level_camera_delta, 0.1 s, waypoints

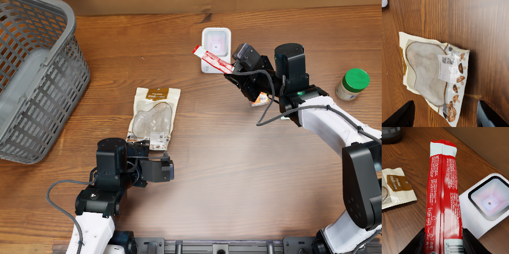R 66 753 419, -71 47 52, 57 -6 82, 30. L -161 808 220, 24 75 62, -3 65 -76, 51. Camera 915, -5 94 33, 100 5 0

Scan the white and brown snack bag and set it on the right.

R497501535496529503495 L478540488510495515501
